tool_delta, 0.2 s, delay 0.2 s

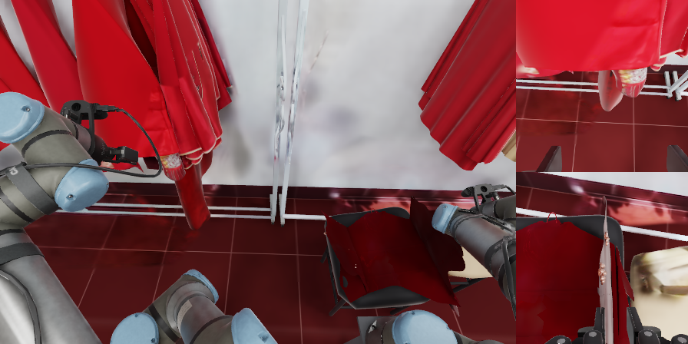R 664 838 435, 2 93 36, 99 -7 12, 22. L -377 517 454, -2 87 49, 100 1 2, 88. Camera 1106, -2 78 62, 100 2 0

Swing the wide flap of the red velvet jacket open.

R489612524532515514505
